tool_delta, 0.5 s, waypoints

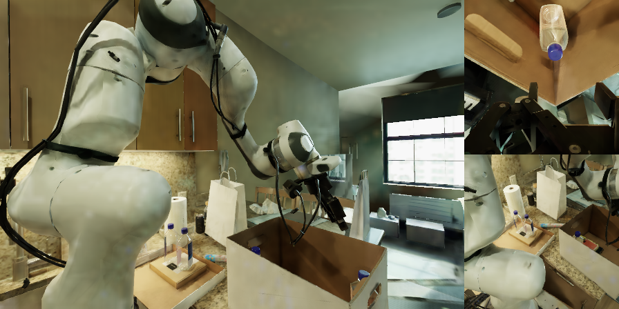R 322 215 573, 42 90 -5, 12 0 99, 59. Camera 547, 0 0 100, 100 2 0

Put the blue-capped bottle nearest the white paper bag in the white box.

R631625460484509452501
